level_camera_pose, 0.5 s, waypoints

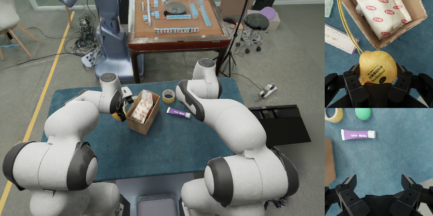R 182 862 576, 0 100 0, 93 0 -36, 85. L -236 937 574, -2 100 3, 53 3 -85, 66. Camera 1147, 1 83 55, 100 -1 0
R546715394500600500593500464085 L441734394498600503553503415066

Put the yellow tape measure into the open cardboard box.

L462732406500600500538500408027
